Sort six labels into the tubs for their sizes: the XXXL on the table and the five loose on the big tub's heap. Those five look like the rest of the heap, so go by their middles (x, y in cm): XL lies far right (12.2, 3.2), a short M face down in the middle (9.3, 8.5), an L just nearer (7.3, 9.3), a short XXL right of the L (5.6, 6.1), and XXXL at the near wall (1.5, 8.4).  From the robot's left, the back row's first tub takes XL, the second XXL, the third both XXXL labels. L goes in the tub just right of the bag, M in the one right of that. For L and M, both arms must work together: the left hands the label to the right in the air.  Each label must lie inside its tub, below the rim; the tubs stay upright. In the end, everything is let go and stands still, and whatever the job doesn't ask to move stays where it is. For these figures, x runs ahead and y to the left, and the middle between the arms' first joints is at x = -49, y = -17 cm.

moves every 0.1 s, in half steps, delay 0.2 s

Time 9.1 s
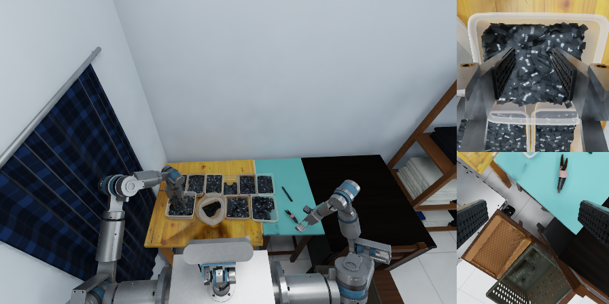C548 R587772373492597522575492565092e632748335 L424811412500600500400500502041e394669361

L500526492
L499508498
hold
hold
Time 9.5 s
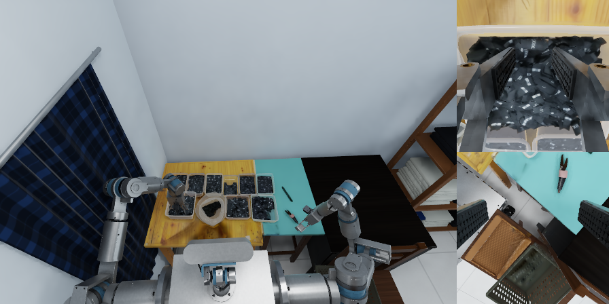C548 R587772373492597522575492565092e632748335 L424821409500600500400500502041e395675363

hold
L500504494500502500500
L499508490500504500500
L500512494
L500514500
L500518500
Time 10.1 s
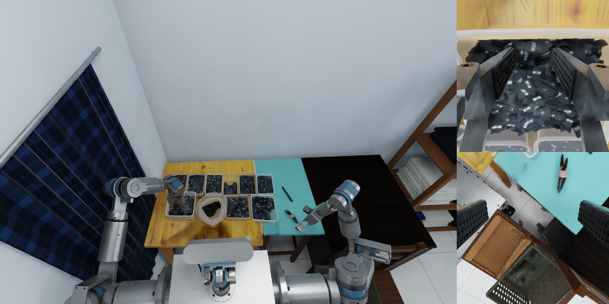C548 R587772373492597522575492565092e632748335 L424822408500600500400500504041e395675363

L499518498e491520505
L499510498500500500483e488516503
L500504500500502500483
L500502500500500500488
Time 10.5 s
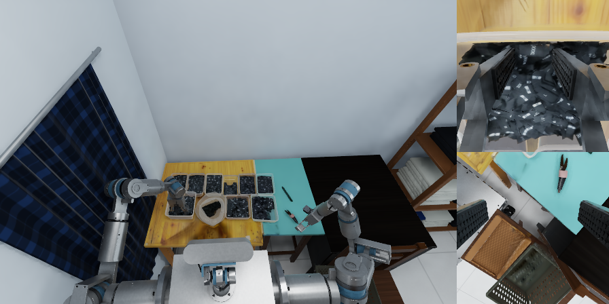C548 R587772373492597522575492565092e632748335 L424825408500600500400500504039e395678363

L500502500500500500494
L500500500500500500494
L500500500500500500494
L498472509502500499504
L498442517506500500500
L501408518508496498500
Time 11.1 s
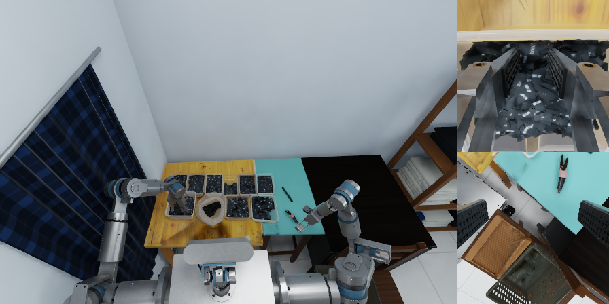C548 R587772373492597522575492565092e632748335 L424825408500600500400500504031e394677363

L503386518507492496500
L526414534509480489500
L553448550514470482500
L571480562513464478500
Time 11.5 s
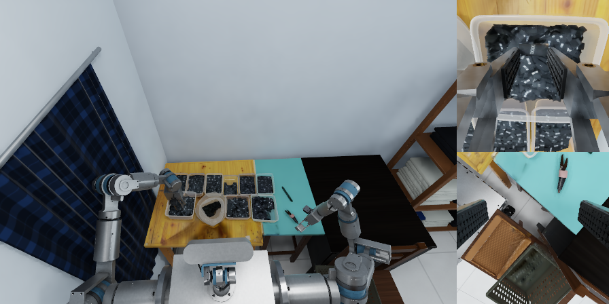C548 R587772373492597522575492565092e632748335 L425806413502600506400503498031e391665359

L582496571512460476500
L586504572511460472500
L586504572511462470500
L586504572509462471500
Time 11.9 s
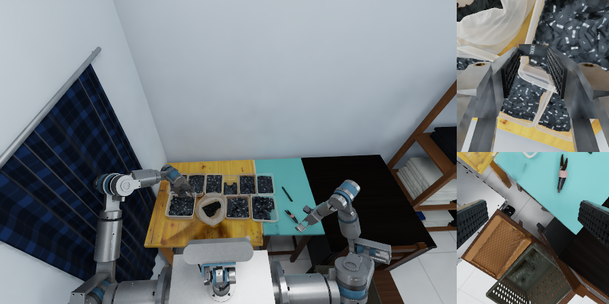C548 R587772373492597522575492565092e632748335 L443801429519596520409525468031e395665359

L586504572506462469500
L583512569504462468500
L583518569503464466500
L566546552502472470500
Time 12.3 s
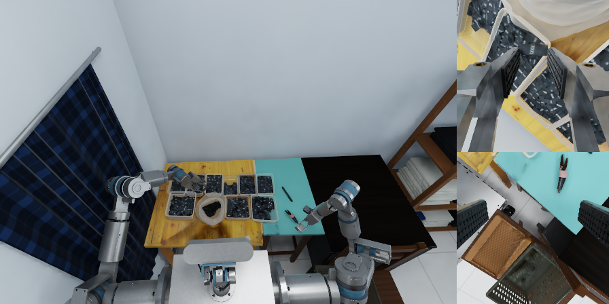C548 R587772373492597522575492565092e632748335 L460802443532590531427544447031e400673362

L546572539500480477500
L526568520498488486500
L513554509500492492500
L509528502499496496514
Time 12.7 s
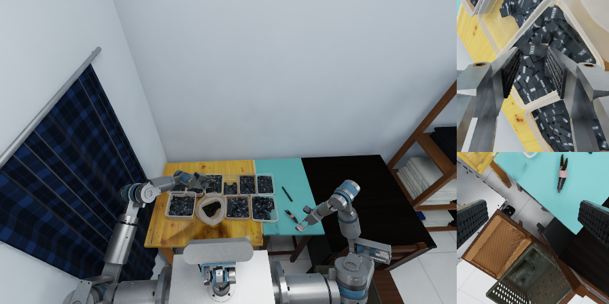C548 R587772373492597522575492565092e632748335 L472815454542582539450557435031e404690365

L504508499500500500513
L500500500500500500510
Le490506501
Le490504501
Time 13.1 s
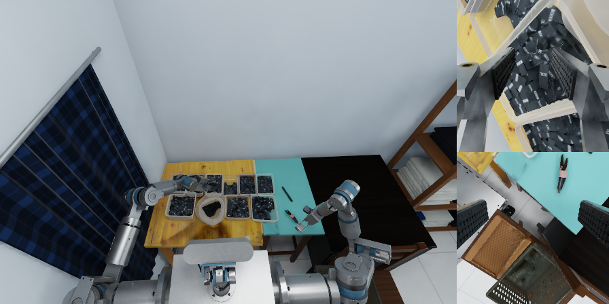C548 R587772373492597522575492565092e632748335 L474817455543581540452558434042e404696365

hold
hold
hold
hold
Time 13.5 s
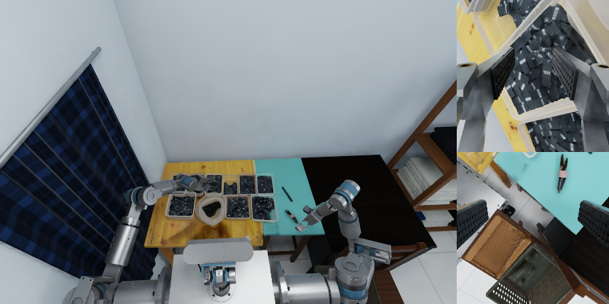C548 R587772373492597522575492565092e632748335 L474817455543580541453559434043e403696365

hold
hold
hold
L492474494497500503500
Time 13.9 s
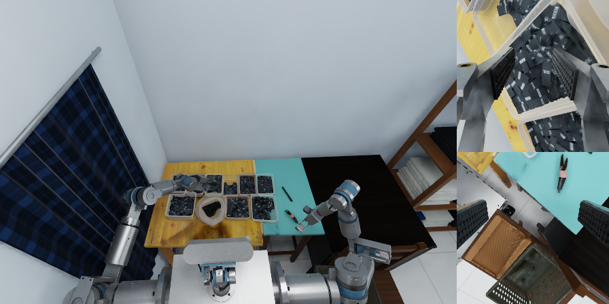C548 R587772373492597522575492565092e632748335 L473817455543580541453559434043e403695365

L486446487495500505500
L465428472491500513500
L448422454486500518500
L429454438481500522493
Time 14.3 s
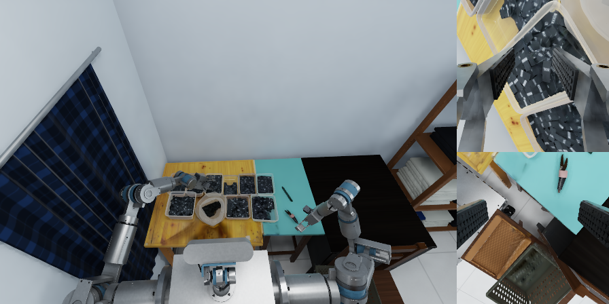C548 R587772373492597522575492565092e632748335 L471810452540584537451554432043e403688364

L416486429478500525493e483452490
L412498422476500525490e483468492
L412502422476502525495
L413502424476500525493
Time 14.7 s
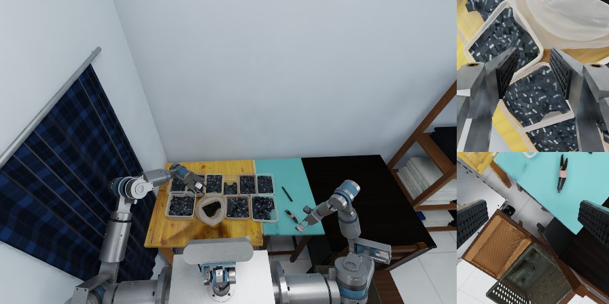C548 R587772373492597522575492565092e632748335 L455803437525594523443534425036e401672362

L414502422476500525500
L429514437481500522495
L445526449484500517500
L472556472492500508500
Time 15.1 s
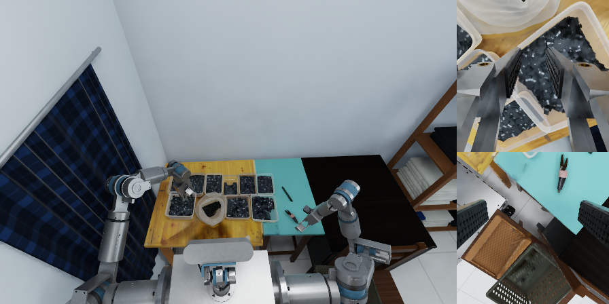C548 R587772373492597522575492565092e632748335 L435804420505600505439507421027e400670361

L492584492e496566518
L499574496e492564515
L499554498
L500528500
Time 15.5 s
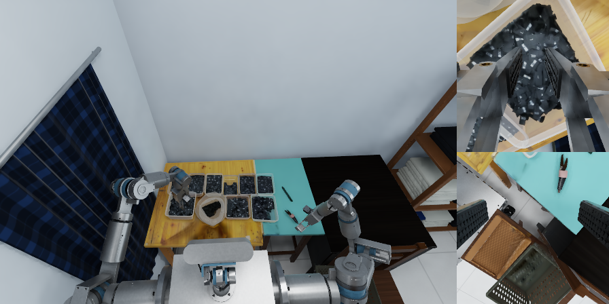C548 R587772373492597522575492565092e632748335 L431819415500600500439500421026e401676363

L500506500
hold
hold
hold
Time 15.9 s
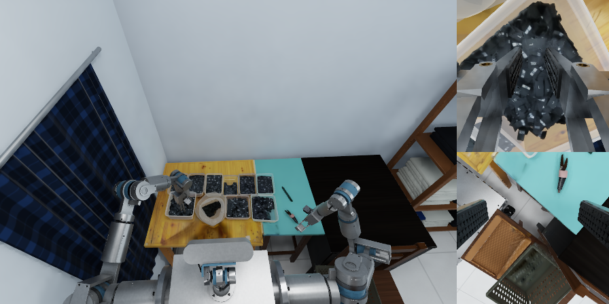C548 R587772373492597522575492565092e632748335 L431822415501600500439501421026e401681364

L501510502
L501520502
L500522500
L500520500
L500512500498500501481e486520504
L499504498498500501481e482516503
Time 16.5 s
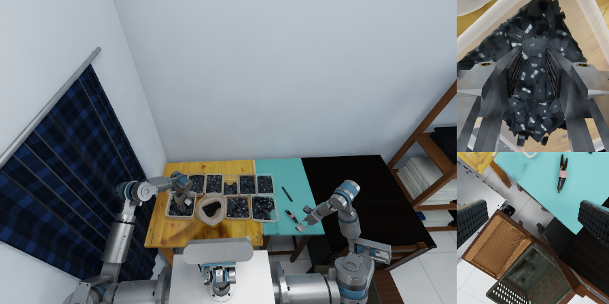C548 R587772373492597522575492565092e632748335 L431825415501600500439501421026e401684364

L500502500500502500489
hold
hold
hold
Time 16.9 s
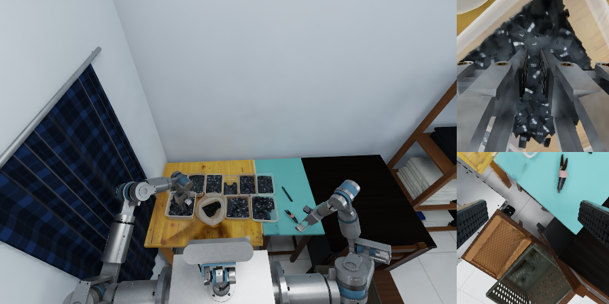C548 R587772373492597522575492565092e632748335 L431826416501600500439500421012e399685364

L499474498500500500504
L499448498
L499418502502500499490
L501398502
L505412526509498495504
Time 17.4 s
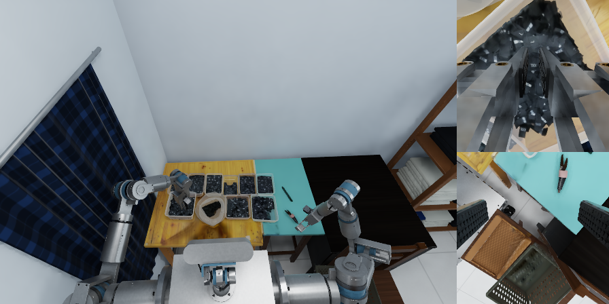C548 R587772373492597522575492565092e632748335 L431816415500600500438500421012e398679363

L510434545514498492500
L520466573520498490500
L526494596525498487500
L528502604529498484500
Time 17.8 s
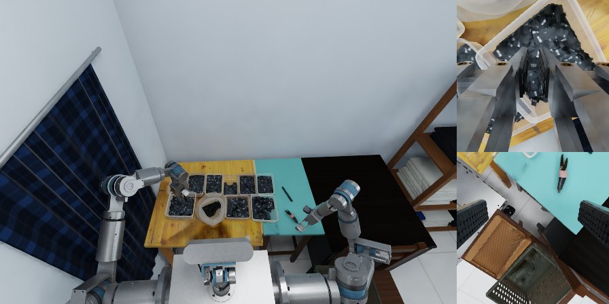C548 R587772373492597522575492565092e632748335 L433802422505600508439509421012e395669361

L526504605529496486500
L526524595525498487500
L526546586522500488500
L517568555514498492500
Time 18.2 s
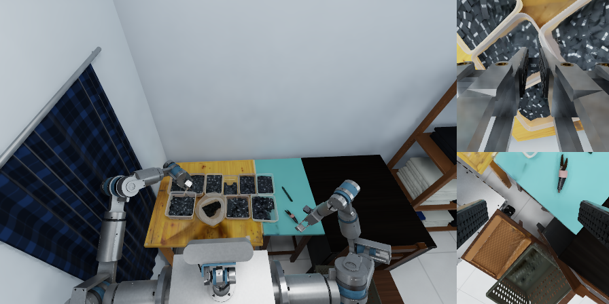C548 R587772373492597522575492565092e632748335 L439803445515594529444532424012e394674362

L513582525507498496500
L510566514503500497500
L506550507502500499500
L503524503502500499514
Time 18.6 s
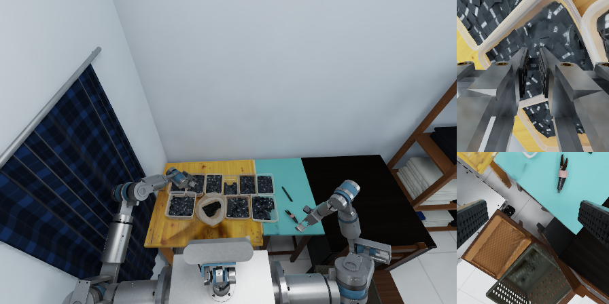C548 R587772373492597522575492565092e632748335 L442817456520590538446542427012e397688365

L502504499502502499513e490508501
L500500500500500500510
hold
hold
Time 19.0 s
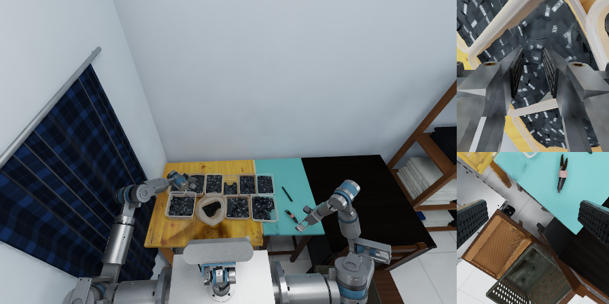C548 R587772373492597522575492565092e632748335 L442821457520590539446544428023e397693365

hold
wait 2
L498470492498500501500
L494440487496500501500
L484416473491500505500
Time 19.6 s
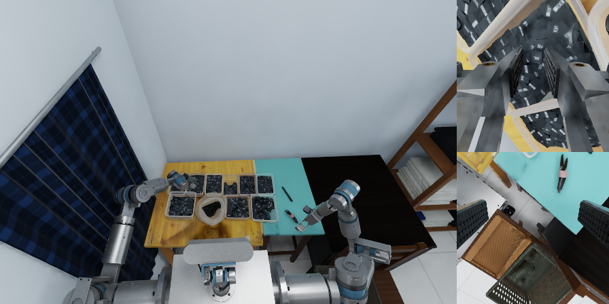C548 R587772373492597522575492565092e632748335 L442820456520590539446543428024e396692365

L476404457486500508500
L464438429478500512500
L455478404471498514500
L452496393469498515500
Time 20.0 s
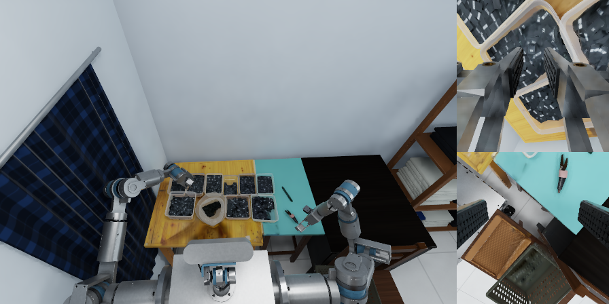C548 R587772373492597522575492565092e632748335 L437802446514595528444531423024e393677363

L452500391469498515500
L459514410473498514500
L465528427478500510500
L482560457489500505500
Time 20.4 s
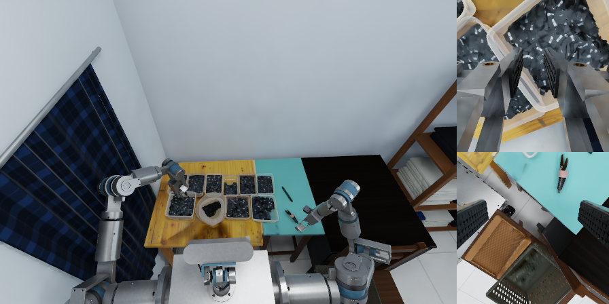C548 R587772373492597522575492565092e632748335 L427804423503600506443506418024e392673362

L497586488
L499574496
L499556496
L500528500
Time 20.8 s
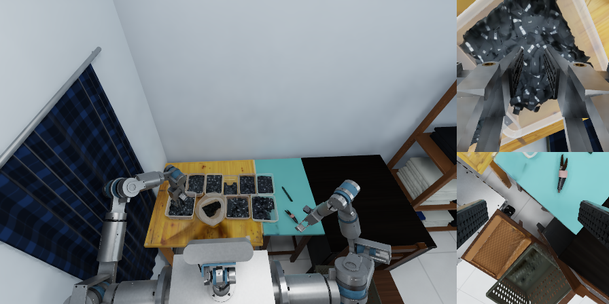C548 R587772373492597522575492565092e632748335 L425818417501600500443500418024e393680363

L500506500
hold
hold
L498512501
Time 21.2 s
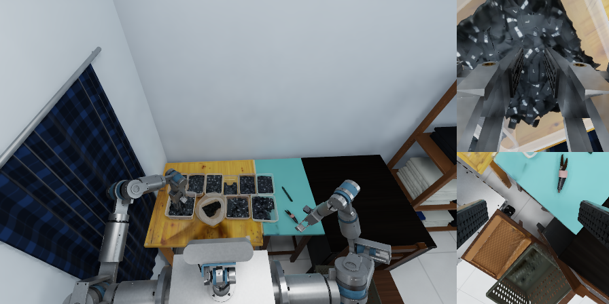C548 R587772373492597522575492565092e632748335 L425822417501600500443501418024e394685364

L497524503
L498524501
L499518498
L500510500498500501484
L500506500498500501484
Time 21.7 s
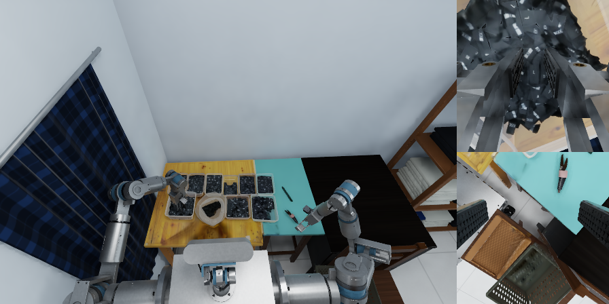C548 R587772373492597522575492565092e632748335 L425826418501600500443501418024e394687365

L500502500500500500489
hold
hold
hold
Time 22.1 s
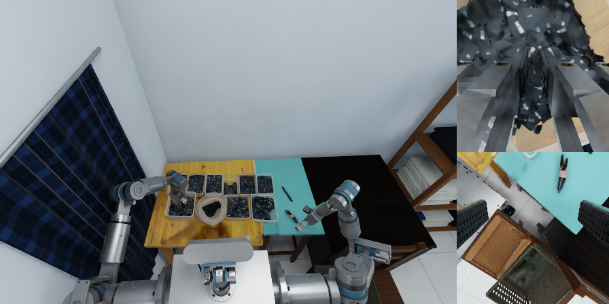C548 R587772373492597522575492565092e631749336 L425826419501600500443501418012e394687365

R474504509502500501490 L499472498500498500504
R447508519503500503490 L500444500500494500500
R411514531506498507482e465502530 L501436502498458499500
R382518540506498509489e452504536 L501438502497424497500
R371518544506496509483 L500442500495416497500
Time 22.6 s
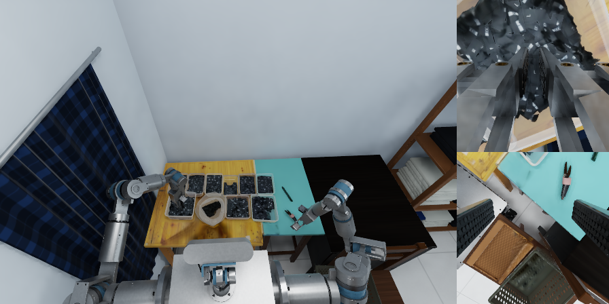C548 R576774377489596524576492565078e625750339 L425818418501600499457500410012e394681364

R367518545509496510489 L501444502493416498500
R367520543509498510482 L504448501493414498500
R367520543508498508488 L506452498491412498500
R367520543509498510482 L511464495492410500500
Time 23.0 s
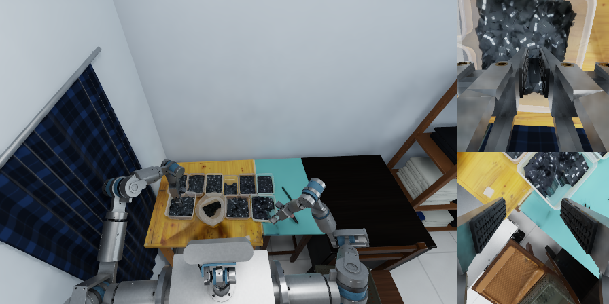C548 R551778385483594529575494566058e613752345 L425807418504600496514496401012e395674362

R366520541509498512489 L519474493490410501500
R368518534515496517483e431532484 L522480490488410501500
R369516529518496520489e444540468 L522484490488408503500
R373516520521496525494 L525486491488410503500
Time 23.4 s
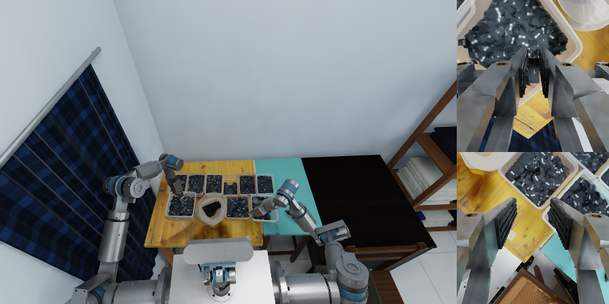C548 R522782394474590536575495566035e599755347 L428800417508599493576489436012e399669361

R379514514526496528500 L525486491486410504500
R388514508529496531500 L524486489485408506500
R390512501532494535500 L524486489485410506500
R396510497533494537500 L522486490485418506500e506500498
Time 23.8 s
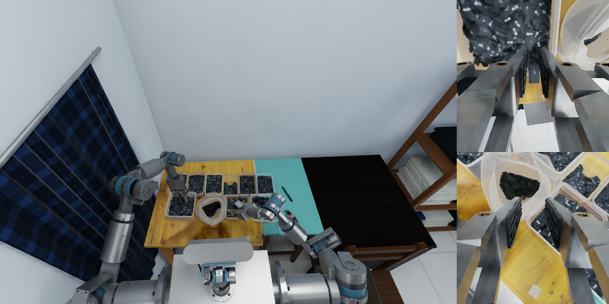C548 R492785399454572552573498568026e593766334 L434796415511599489598490514012e405667360

R399510496535494538500 L520486490485426506500e500500500
R399512496535496536500 L515492494490448503500
R399512494534496534500 L509494495492464502500
R403512502525496524500 L503498497496482501500
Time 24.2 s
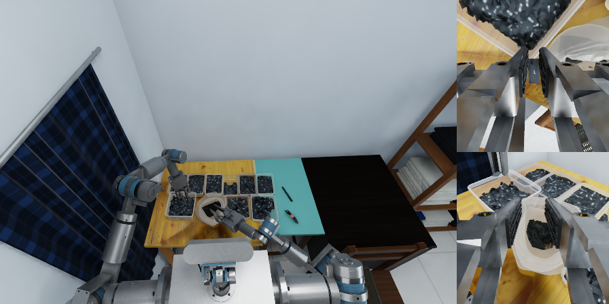C548 R472786400437544564571500570026e596775317 L437794414514598487579497562012e408667359

R408514506517496516500
R428508511509498510500 Le476504504
R449508510 Le472504505
R475502507
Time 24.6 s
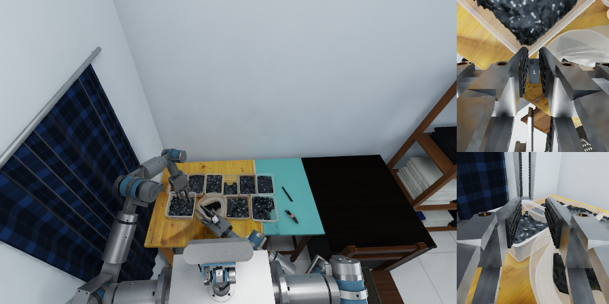C548 R451790401430521568570500572026e586779306 L438793413515598486570499571012e408667359

R494498502e489502491
Re495502489
hold
hold
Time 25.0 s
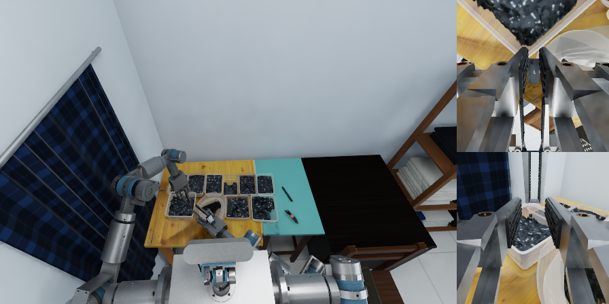C548 R448790402430521568570500572026e581779306 L438793413515598486571499571012e406667360

hold
hold
hold
hold
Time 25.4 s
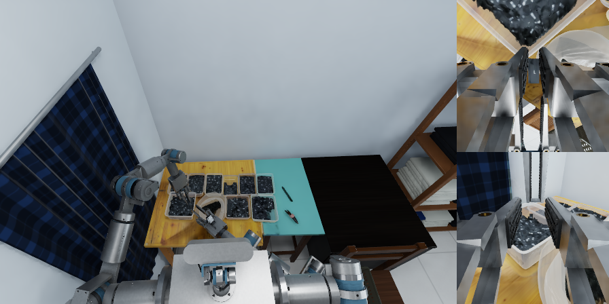C548 R448790402430521568570500572026e580779306 L438793413515598486571499571012e405667360

R485506514
R473512530
R471508531
R474506528
R485502514501500502487
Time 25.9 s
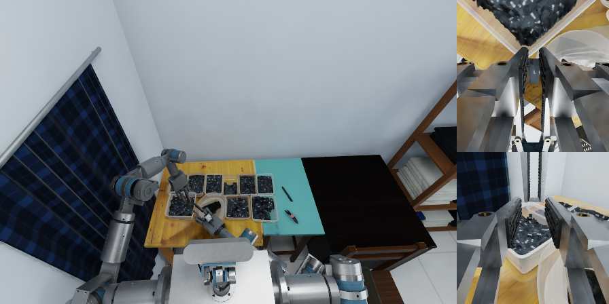C548 R444792406430521568570500572026e577778308 L438793413515598486571499571012e405667360

R497498503501500502487
R500500500500500500487
R500500500500500500494
hold
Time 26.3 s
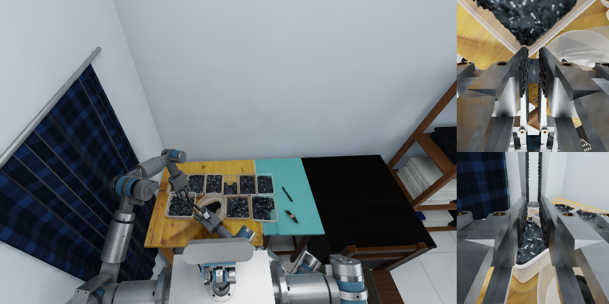C548 R442792409430520568570501572012e574778310 L438793413515598486571499571012e405667360

hold
hold
hold
L500498500500500500515
L500498500500500500515
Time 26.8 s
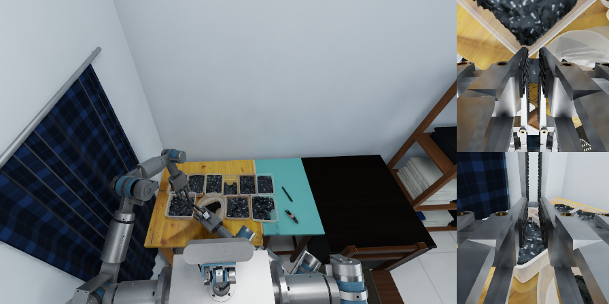C548 R442792409430520568570501572012e575778310 L438793413515598486570499571012e405667360

R523494479 L500500500500500500511
R547488460499500498490
R585498479491500490490 L484508517505508505500e481512505
R616506499485498483504 L468514534510518508500e477518508
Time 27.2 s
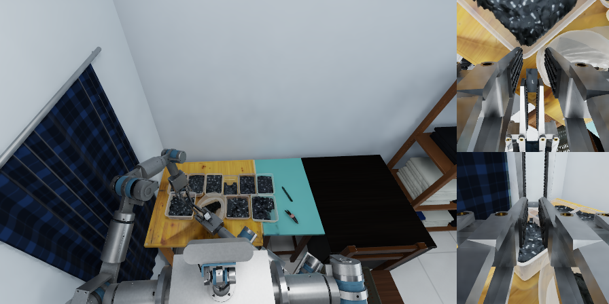C548 R445790406429520568570501572012e579778310 L438793413515598486570499571025e405668360

R628510521484498478500 L449522549515530510500
R625516534481498476500 L437530559518534514500
R625512539480498479490 L442546555516530512500
R629512539480498479490 L449560549513528511500
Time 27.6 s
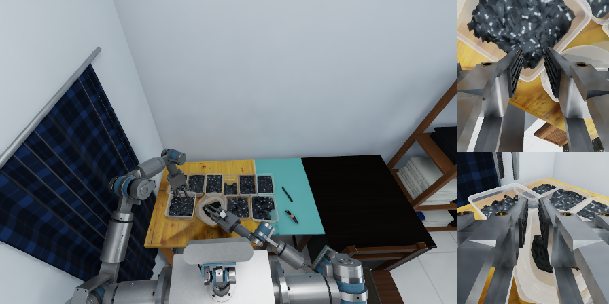C548 R468792406432537564569500573012e600774318 L430796422507600493582498557025e403671361

R627514540479498477504 L471584524506514507500
R627512540479498477500 L495600504
R608542539482498478500 L501582498
R587572536480498481490e519478516 L501560496e491552505
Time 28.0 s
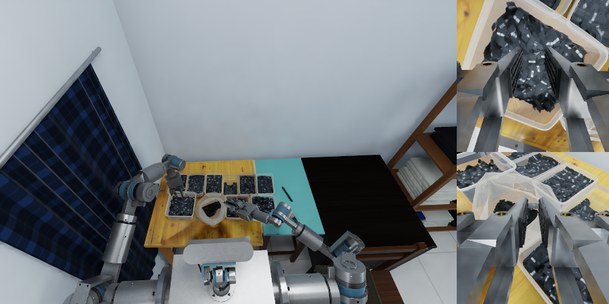C548 R498795415440560553566500575012e618762332 L422814430500600500590500544025e403683364

R546592525484498486490 L499528498e486526502
R511602516489498491490 L498508499
R497580511494498493490
R495554505495500495490e469520494
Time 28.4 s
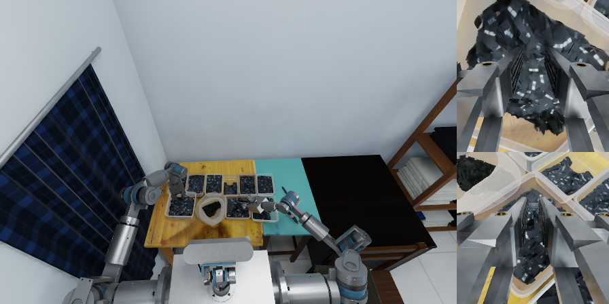C548 R510811422447571546565500576012e622757335 L421822429500600500590500544025e402692365

R497526503498500499514e476518490
R498506499500500500514
R500500500500500500512 Le486502502
Le486502502
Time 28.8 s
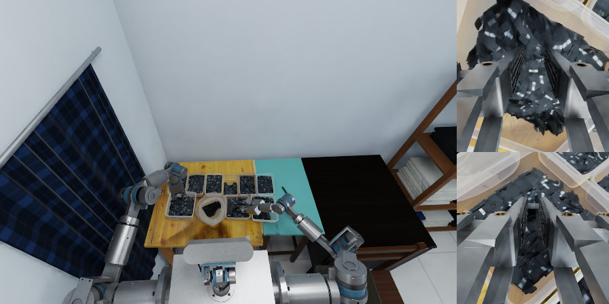C548 R509821422448574544565500576017e617761335 L421822430500600500590500544025e402692365

hold
hold
hold
hold
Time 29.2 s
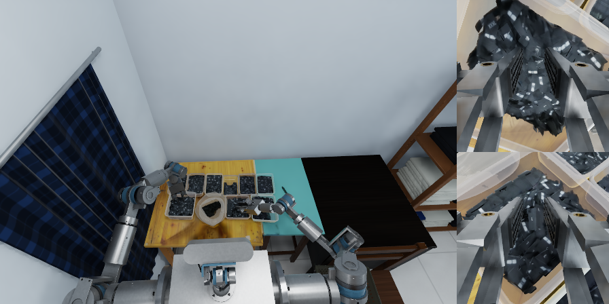C548 R509821422448574544565500576024e617761334 L421821430500600501590500544025e401692365

hold
hold
hold
hold
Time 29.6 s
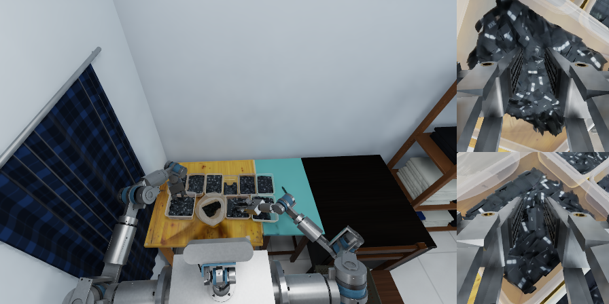C548 R509821422448574544565500576024e617760335 L421821430500600501590500544025e400692365

R507476494 L501504496
R513452488 L504510491
R521436484 L502514493
R524426481 L500514500
R520440488 L499514502
